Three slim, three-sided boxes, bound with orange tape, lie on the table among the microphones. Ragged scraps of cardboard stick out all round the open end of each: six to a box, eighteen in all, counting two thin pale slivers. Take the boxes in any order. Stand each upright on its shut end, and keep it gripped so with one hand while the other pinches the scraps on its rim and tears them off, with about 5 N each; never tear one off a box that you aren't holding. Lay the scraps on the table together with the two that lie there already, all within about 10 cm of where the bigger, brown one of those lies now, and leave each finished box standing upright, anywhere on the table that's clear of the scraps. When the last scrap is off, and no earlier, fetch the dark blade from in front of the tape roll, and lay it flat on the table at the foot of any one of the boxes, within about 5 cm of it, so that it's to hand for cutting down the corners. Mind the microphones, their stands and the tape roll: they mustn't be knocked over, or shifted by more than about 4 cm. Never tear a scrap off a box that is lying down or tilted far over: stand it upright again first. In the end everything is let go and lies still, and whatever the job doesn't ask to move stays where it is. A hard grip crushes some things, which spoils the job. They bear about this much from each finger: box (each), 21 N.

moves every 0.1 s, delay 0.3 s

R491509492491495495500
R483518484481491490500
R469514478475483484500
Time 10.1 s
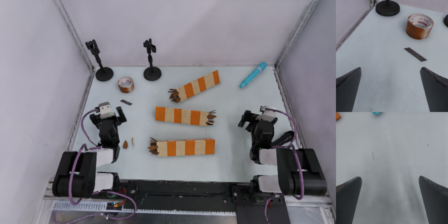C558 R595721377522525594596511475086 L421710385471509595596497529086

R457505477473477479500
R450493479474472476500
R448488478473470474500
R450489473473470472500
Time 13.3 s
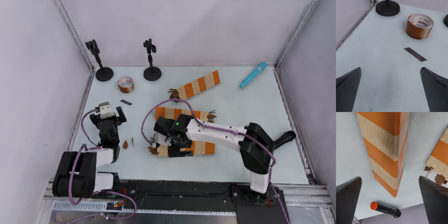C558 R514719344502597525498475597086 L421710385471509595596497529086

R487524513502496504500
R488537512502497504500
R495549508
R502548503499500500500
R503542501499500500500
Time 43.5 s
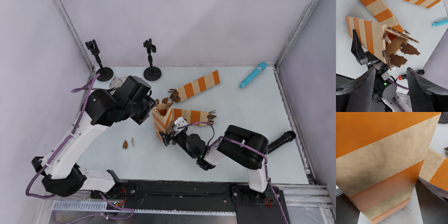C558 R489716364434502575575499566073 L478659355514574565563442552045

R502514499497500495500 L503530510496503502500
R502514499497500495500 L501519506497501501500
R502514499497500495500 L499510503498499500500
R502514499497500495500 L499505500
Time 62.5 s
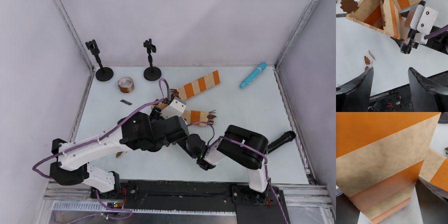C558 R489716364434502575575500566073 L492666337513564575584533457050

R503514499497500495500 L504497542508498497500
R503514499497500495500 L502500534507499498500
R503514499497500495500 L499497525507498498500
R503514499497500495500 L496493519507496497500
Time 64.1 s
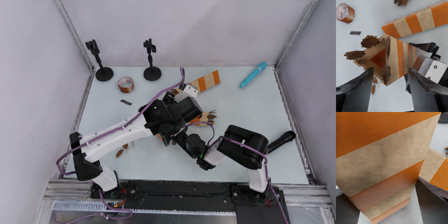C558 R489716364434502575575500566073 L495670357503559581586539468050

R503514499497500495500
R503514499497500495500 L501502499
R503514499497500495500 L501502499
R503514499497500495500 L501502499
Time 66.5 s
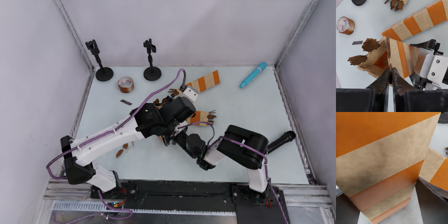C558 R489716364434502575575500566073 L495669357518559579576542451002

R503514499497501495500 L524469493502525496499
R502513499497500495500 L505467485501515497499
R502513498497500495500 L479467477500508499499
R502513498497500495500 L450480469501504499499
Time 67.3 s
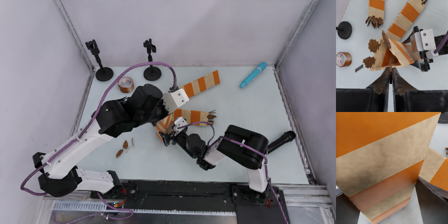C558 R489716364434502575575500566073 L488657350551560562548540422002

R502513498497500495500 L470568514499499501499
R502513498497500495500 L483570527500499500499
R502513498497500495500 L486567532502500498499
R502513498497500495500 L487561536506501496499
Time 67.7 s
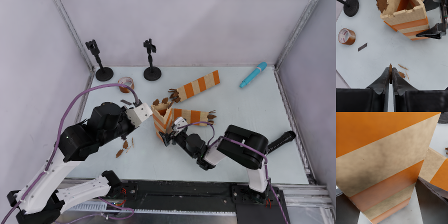C558 R489716364434502575575500566073 L462667345545558568556541428002

R502513498497500495500 L485557540508501495499
R502513498497500495500 L483558541509500496499
R502513498497500495500 L482558541511500496499
R502513498497500495500 L486557533510501497499
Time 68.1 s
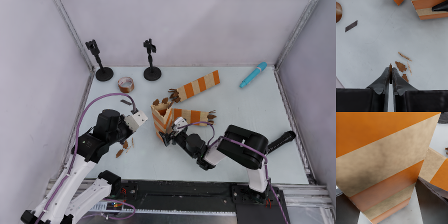C558 R489716364434502575575500566073 L450698353533567567562538431002

R502513498497500495500 L488556526509501498499
R502514498497500495500 L496543515508503498499
R502514498497500495500 L501535508506503497499
R502513498497500495500 L505515508507504497499
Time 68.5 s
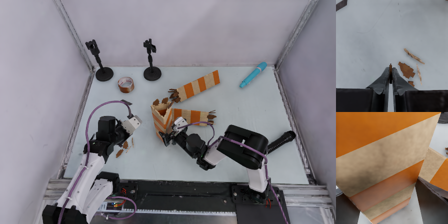C558 R489716364434502575575500566073 L441722359528569567567536435002

R502513498497500495500 L506501510508504496499
R502514498497500495500 L506493511508504497499
R502513498497500495500 L506494508507503497499
R502513498497500495500 L506496505505503497499
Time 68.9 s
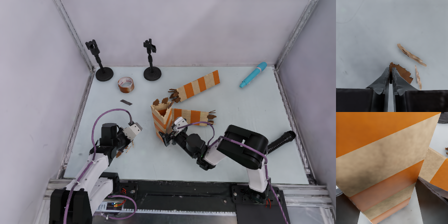C558 R489716364434502575575500566073 L440733358527571565567535434002

R502514498497500495500 L507497504504503497499
R502514498497500495500 L506498503503503497499
R502513498497500495500 L504498502502502498499
R502514498497500495500 L502499501
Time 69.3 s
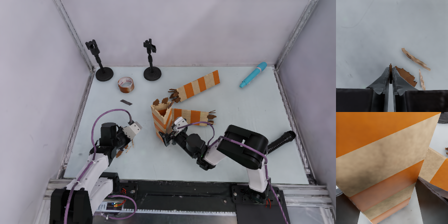C558 R489716364434502575575500566073 L440732360528568567566537435002

R502513498497500495500
R502513498497500495500
R502513498497500495500
R502514498497500495500
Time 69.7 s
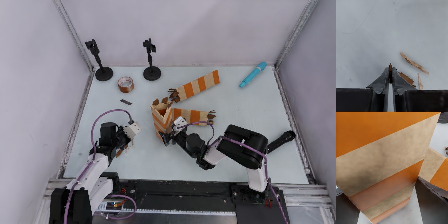C558 R489716364434502575575500566073 L442732361532566568566537434002

R502514498497500495500 L499501499500500500525
R502514498497500495500 L499501499500500500525
R502513498497500495500 L500501499500500500521
R502513498497500495500
R502513498497500495500
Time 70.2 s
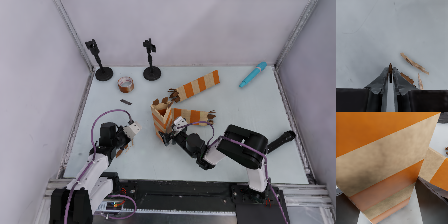C558 R489716364434502575575500566073 L442732360531566568566537434025

R502514498497500495500
R502513498497500495500
R502513498497500495500 L501488494495497500518
R502513498497500495500 L501477487491495499518
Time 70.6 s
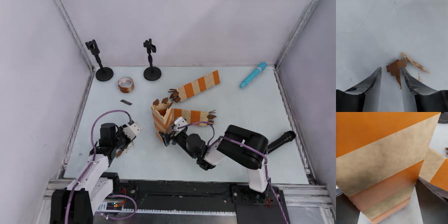C558 R489716364434502575575500566073 L441732360531566569566537434026

R502513498497500495500 L506451485491491497513
R502514498497500495500 L511430485492487496500
R502513498497500495500 L518422479493484495500
R502513498497500495500 L520425473491481494500
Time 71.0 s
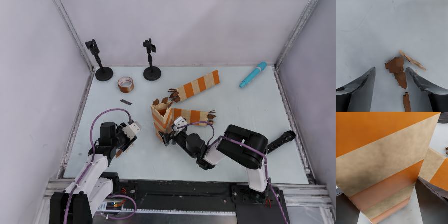C558 R489716364434502575575500566073 L442728359531567567567535434043

R502513498497500495500 L520432469490479495500
R502513498497500495500 L518435470491476497500
R502514498497500495500 L521436472493474501500
R502513498497500495500 L524440474495471504500
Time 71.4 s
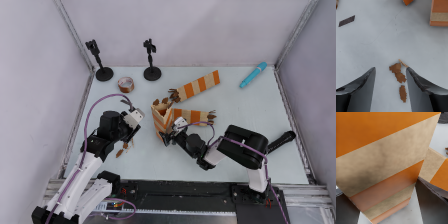C558 R489716364434502575575500566073 L452700357533563570572531438044

R502513498497500495500 L533445480500470508500
R502513498497500495500 L537447487506469511500
R502513498497500495500 L543455499512471510500
R502513498497500495500 L547460508516474509500
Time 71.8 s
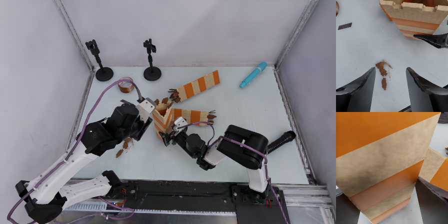C558 R489716364434502575575500566073 L468677348530565570578525443044

R502513498497500495500 L541483526513483507500
R502514498497500495500 L534495540510491505500
R502513498497500495500 L515505547507495504500
R502513498497500495500 L506504552507497501500
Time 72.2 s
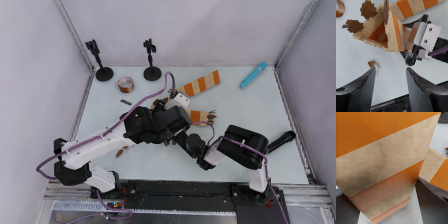C558 R489716364434502575575500566073 L492666345513564576584534457044

R502513498497500495500 L502503545506498500500
R502513498497500495500 L500507537504499501500
R502514498497500495500 L497502526504498501500
R502513498497500495500 L494499519504497501500
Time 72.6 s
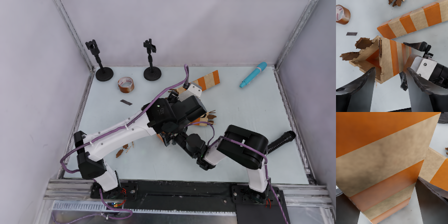C558 R489716364434502575575500566073 L498670359506561579586538465044

R502513498497500495500 L494498512503497502500
R502513498497500495500 L494498508502497502500
R502514498497500495500 L495498505502497503500
R502513498497500495500 L495499505502497503500
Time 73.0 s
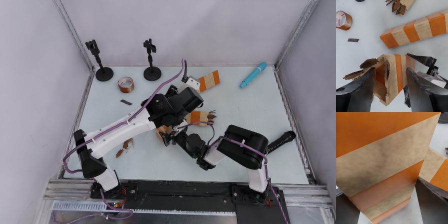C558 R489716364434502575575500566073 L498670365506559580586537466044

R502513498497500495500 L495498505502497503500
R502513498497500495500 L495498505502497503500
R502513498497500495500 L495498505502498502500
R502513498497500495500 L495497504502498502500
R502514498497500495500 L495495503502498501500
R502513498497500495500 L496495501
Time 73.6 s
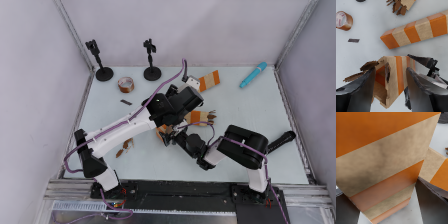C558 R489716364434502575575500566073 L498671365505560580586538466044

R502513498497500495500 L498496500
R502513498497500495500 L498498500
R502513498497500495500 L499499499
R502514498497500495500
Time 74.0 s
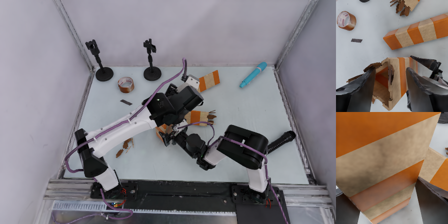C558 R489716364434502575575500566073 L497670366503558581586539468044

R502513498497500495500
R502513498497500495500
R502514498497500495500
R502514498497500495500
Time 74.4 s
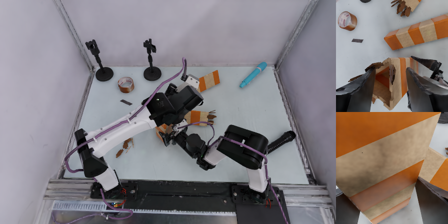C558 R489716364434502575575500566073 L497670366503558581586540469044

R502513498497500495500
R502513498497500495500 L500500500500500500460
R502513498497500495500 L500500500500500500460
R502514498497500495500 L500500500500500500469
R502514498497500495500
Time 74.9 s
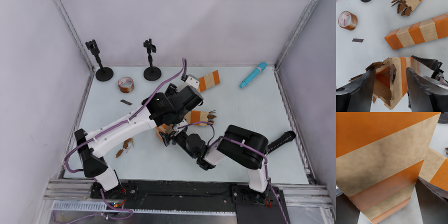C558 R489716364434502575575500566073 L497670366503558581586540469037

R502513498497500495500
R502514498497500495500
R502513498497500495500 L508498499500514500499
R502514498497500495500 L516496498500529500499
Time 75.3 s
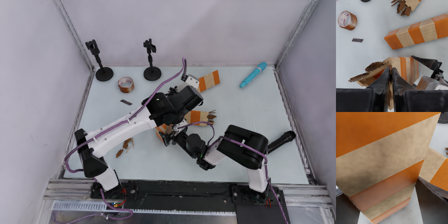C558 R489716364434502575575500566073 L497670366503558581586540469002

R502513498497500495500 L515495494500543499499
R502513498498500494500 L515493491500553498499
R502513498498500495500 L512490489499552498499
R502514498497500495500 L509486487499549499499
R503514499497500495500 L519476489500537497499
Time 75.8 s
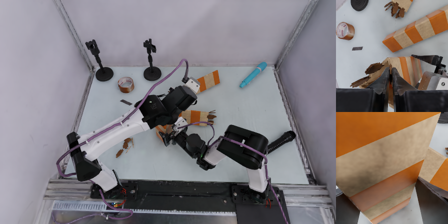C558 R489716364434502575575500566073 L497670366518559578577541451002

R503514499497500495500 L526471491501527496499
R502514498497500495500 L514468498504523496499
R502513499497500495500 L495469507506521496499
R502513499497500495500 L464481515507518498499
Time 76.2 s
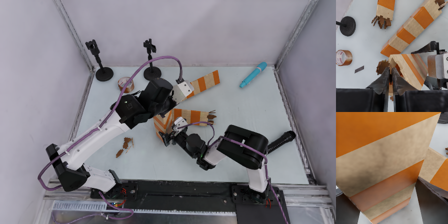C558 R489716364434502575575500566073 L495665365544560567555540427002

R502513498497500495500 L445482519509515497499
R502513499497500495500 L435493512509514497499
R503513499497500495500 L437506505508515498499
R502513499497500495500 L446530497505515499499
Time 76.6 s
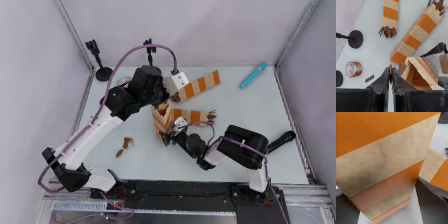C558 R489716364434502575575500566073 L486656372552555565549544424002

R503514499497501495500 L454545494503516499499
R503513499497501495500 L465559488500516499499
R503513499497500495500 L472562486500516498499
R502514498497500495500 L480565485500516498499
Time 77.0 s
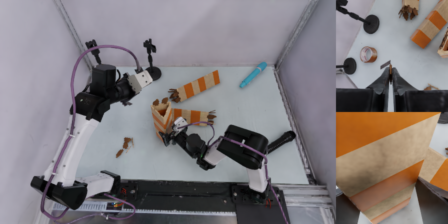C558 R489716364434502575575500566073 L458663375550555567549546426002

R502513498497500495500 L482567485500515498499
R502513499497500495500 L482568486501513499499
R502513498497500495500 L481568487503512499499
R502514498497500495500 L480569487504509500499
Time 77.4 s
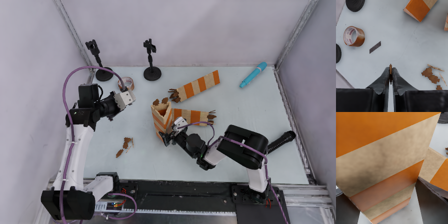C558 R489716364434502575575500566073 L444687370550562561546541421002

R502513499497500495500 L479568488506508501499
R502513499497500495500 L485563490506507500499
R502513498497500495500 L490559492506506499499
R502513498497500495500 L501548494504505496499
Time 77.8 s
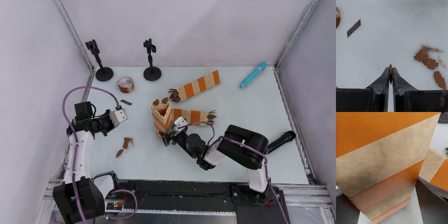C558 R489716364434502575575500566073 L434708364548567556544537418002

R502513499497500495500 L508539494503505494499
R502514499497500495500 L512520499505505493499
R502514498497500495500 L512507501506505493499
R502514498497500495500 L513500502506504493499
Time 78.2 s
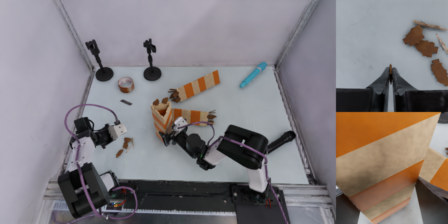C558 R489716364434502575575500566073 L427730359546571554544535417002

R502513499498500495500 L514498501505504493499
R502513499497500495500 L515499500504504493499
R502513499497500495500 L515500498503504492499
R502513499497500495500 L514499498503504493499
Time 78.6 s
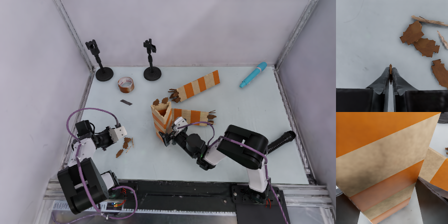C558 R489716364434502575575500566073 L427732359545570555543537418002

R502513499498500495500 L512498500503504494499
R503513499497500495500 L508497501503503496499
R503513499497500495500 L505497501502502497499
R503514499497501495500 L502498500
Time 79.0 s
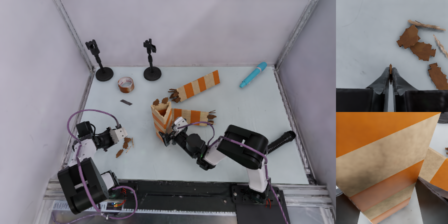C558 R489716364434502575575500566073 L429732359549568555543536417002

R503513499497501495500
R503513499497501495500
R502513498497500495500
R502513498497500495500
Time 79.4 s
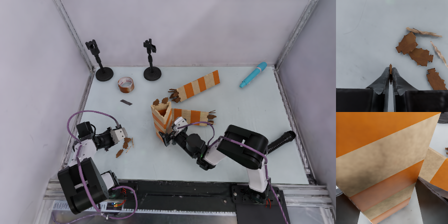C558 R489716364434502575575500566073 L431731359553564555542537417002

R502513498497500495500 L499501499499499501525
R502514498497500495500 L499501499499499501525
R502513498498500495500 L499501499499499501521
R502513498497500495500
R502513498497500495500
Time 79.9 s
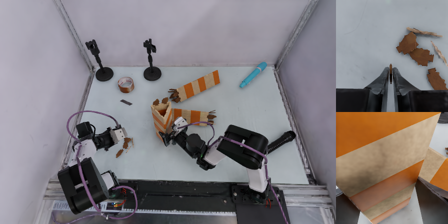C558 R489716364434502575575500566073 L431731359553564556542537417015

R502513499497500495500
R502513498497500495500 L500502499
R502513498497500495500 L504488493494499498528
R502513498497500495500 L509473487489499495528
R502513498497500495500 L516446490487502493520
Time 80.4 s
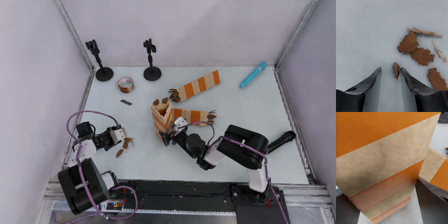C558 R489716364434502575575500566073 L430731359552564556542538417026

R502513498497500495500 L523425496487504491500
R502513498497500495500 L532418497485507490500
R502513498497500495500 L538420494483507488500
R502513498497500495500 L545424491478508485500
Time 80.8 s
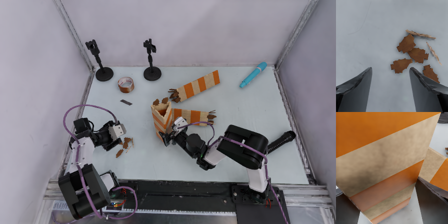C558 R489716364434502575575500566073 L432718359554566552542532415054

R502513498498500495500 L549424490475508483500
R502514498497500495500 L552424491476508483500
R502513498497500495500 L553424492478508483500
R502513499497500495500 L550433495482506487500
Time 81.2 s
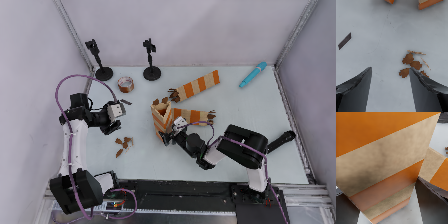C558 R489716364434502575575500566073 L443690362563567539536520409054

R502513498497500495500 L547441500485505490500
R502513498498500495500 L550468509489505494500
R502513498497500495500 L554490518492505496500
R502513498497500495500 L553508516494504498500
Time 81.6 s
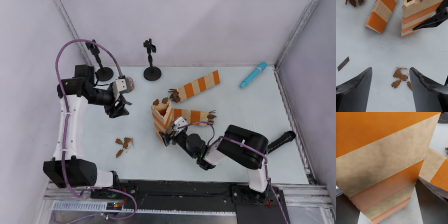C558 R489716364434502575575500566073 L457667365572564526529506404054

R502513498497500495500 L547511518499501499500
R502514498497500495500 L538510516503499499500
R502513498498500495500 L532511514503498499500
R502513498497500495500 L524506510503500498500
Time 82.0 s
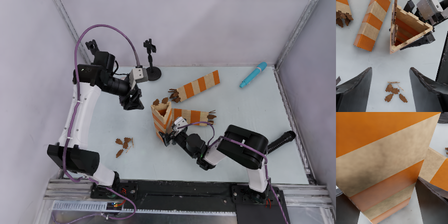C558 R489716364434502575575500566073 L473666366575564514521497402054

R502513498497500495500 L519499507504502497500
R502513499497500495500 L512496506505502497500
R502513498498500495500 L508497505504501498500
R502513498498500495500 L506497504503501498500
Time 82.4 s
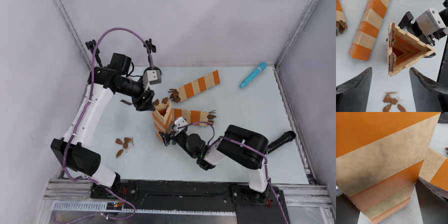C558 R489716364434502575575500566073 L481670367575565512520495402054

R502513498497500495500 L506496504503501498500
R502513499497500495500 L505496504504501498500
R502513498497500495500 L505496504504501498500
R502514498497500495500 L504497503503501499500
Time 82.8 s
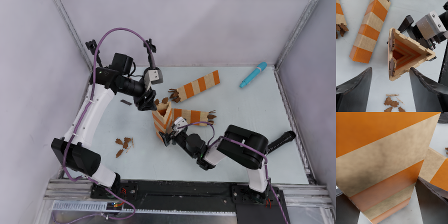C558 R489716364434502575575500566073 L482670367576564513520495402054

R502513498498500495500 L503497501
R502513498497500495500 L502497500
R502513498497500495500 L501498500
R502513498497500495500 L500498500
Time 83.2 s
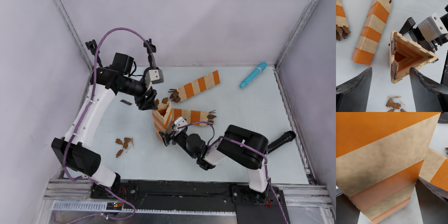C558 R489716364434502575575500566073 L483670368576563513520497402054

R502513498498500495500
R502513498498500495500
R502513498497500495500
R502513499497500495500
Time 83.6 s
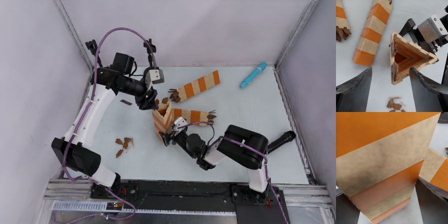C558 R489716364434502575575500566073 L483670368576563514519498402054

R502513499497500495500
R502513498497500495500
R502513498497500495500
R502513498497500495500
R502514498497500495500 L500498500500500500460
R502513498498500495500 L499498500500500500460
R502513498497500495500 L500499500500500500460
R502513498497500495500 L499501499500500500484
R502513499497500495500 L499502499499500500491
R502513498498500494500 L499502502
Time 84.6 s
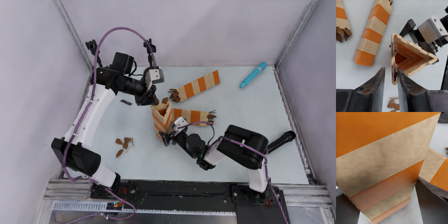C558 R489716364434502575575500566073 L483669368577563514519498402012

R502514498498500494500 L499502502
R502514498498500494500 L499502502
R502513499497500495500 L497500509501486500499
R502513499497500495500 L495498515501471500499
